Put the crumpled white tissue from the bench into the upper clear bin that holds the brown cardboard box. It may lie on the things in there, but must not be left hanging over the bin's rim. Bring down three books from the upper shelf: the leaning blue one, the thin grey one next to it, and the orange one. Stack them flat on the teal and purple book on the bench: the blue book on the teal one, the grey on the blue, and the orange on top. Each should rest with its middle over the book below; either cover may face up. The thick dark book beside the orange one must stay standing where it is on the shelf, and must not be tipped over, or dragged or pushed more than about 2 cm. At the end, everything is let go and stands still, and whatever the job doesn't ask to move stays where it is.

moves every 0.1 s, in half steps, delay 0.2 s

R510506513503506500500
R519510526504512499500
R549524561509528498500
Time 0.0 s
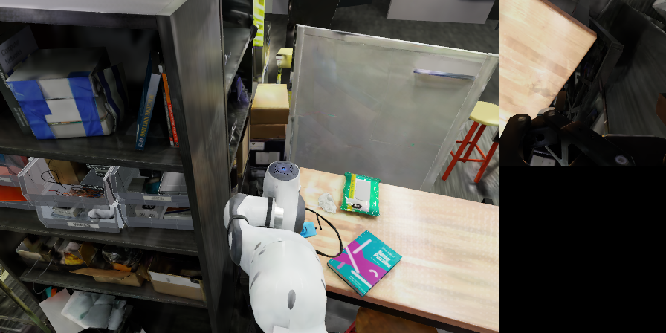C541 R522710405500598520403505474089e514613277

R573538590513542498500
R596548618516552498500
R610554635518558497500
R615556646516560495500
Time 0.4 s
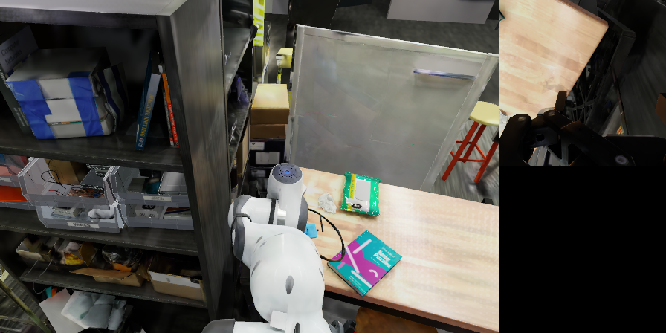C541 R527713411503597526401506488089e513613283

R616556651518560494500
R613554650518560494500
R609550648518558494500
R610548645519558496500
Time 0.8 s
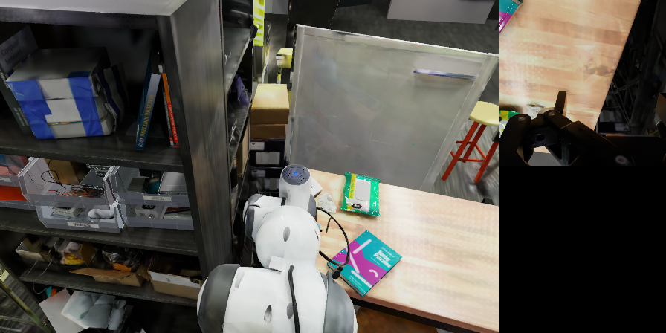C541 R543722430512594533402506519089e513615303

R610544645519558496500
R611546647519556496500
R608546649520554493500
R593550650517546492500
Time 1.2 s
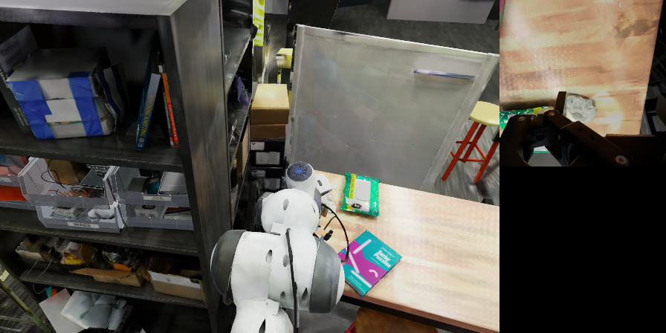C541 R558730448523590536412504548089e515623324

R578554649514538492500
R554558642510526493500
R540560633506516495500
R528552614505510496500
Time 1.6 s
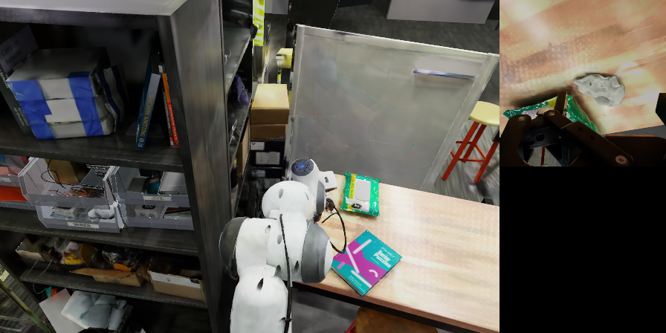C541 R571739466533587536425501567089e516636342

R523542598503506498500
R518528574
R514516555
R509504538
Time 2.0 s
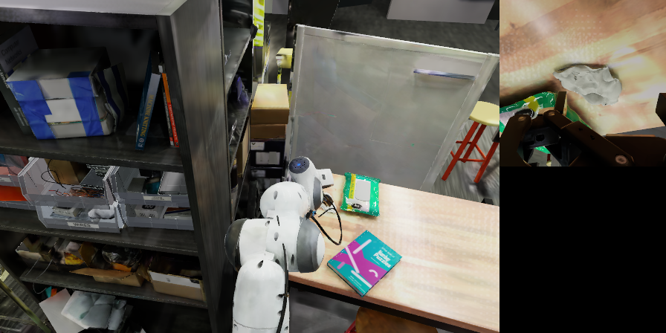C541 R575748480537586536428502569089e516650354

R505496524502504503500
R502492516502504503500
R501492512501504504500
R500492510501504504500
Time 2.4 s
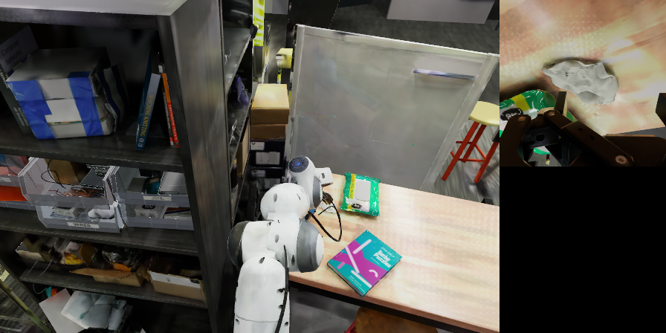C541 R576750485538585536428502569089e517655357

R502494509501504504500
R502494509
R502498506
R501502504
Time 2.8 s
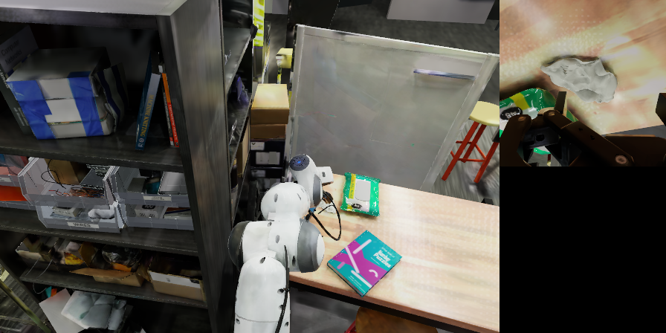C541 R576749486537586536429501570089e518656357

R500504503
hold
hold
hold
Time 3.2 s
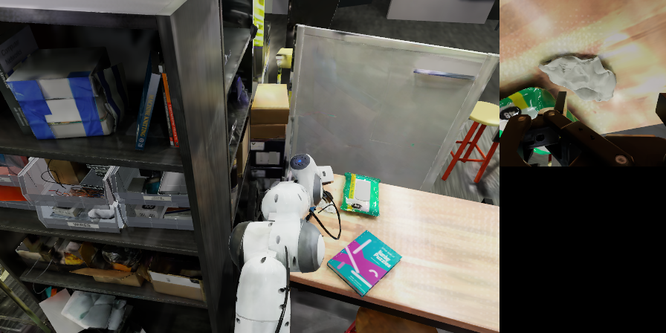C541 R576749486536586536429500571089e518656357

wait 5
R510508500
R520518503
R537538510502500499500
R552554519502500496500
R552562526504500495500
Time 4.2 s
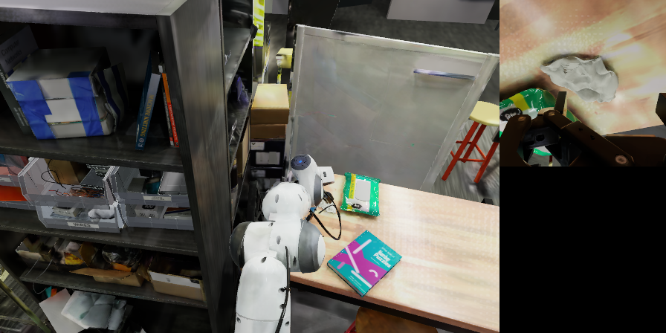C541 R578750486537586536430500571089e519658358

R550562533506498495500
R535550534505496496500
R524538532505496496500
R516526531503494498500
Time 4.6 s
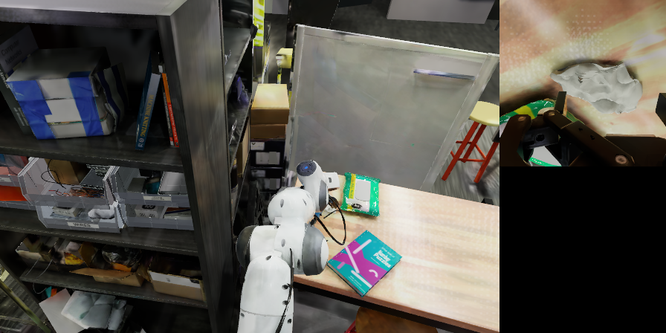C541 R584758487538586535431501573089e522664360

R512522529503494498500
R511520524503494498500
R511522522
R508520517
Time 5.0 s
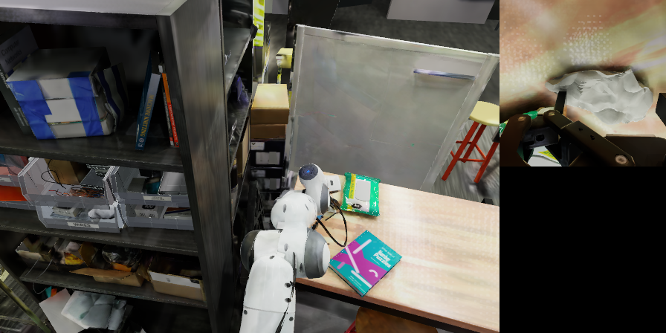C541 R588763490539585536431500573089e524671362

R504520512
R499516508
R496510505
R495506504498496501495
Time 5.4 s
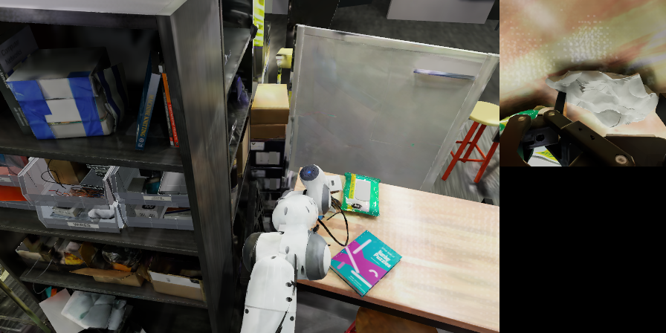C541 R589764492539584537431500573089e526674363

R495504504498496501495
R497502502497496500483
R497506500497496500487
R497506500497496500474
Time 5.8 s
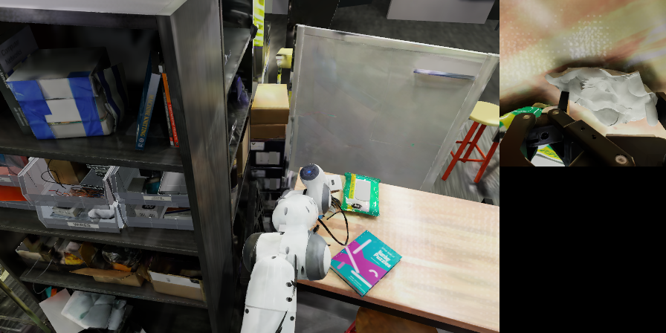C541 R589764492539584538431500573083e526674363

R498516491496496501484
R497518490496496501460
R494518489496496501473
R493516490496496501460
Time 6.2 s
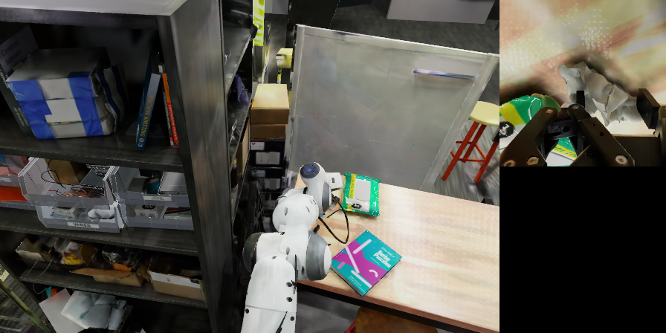C541 R590761493539583538431499573056e526674363

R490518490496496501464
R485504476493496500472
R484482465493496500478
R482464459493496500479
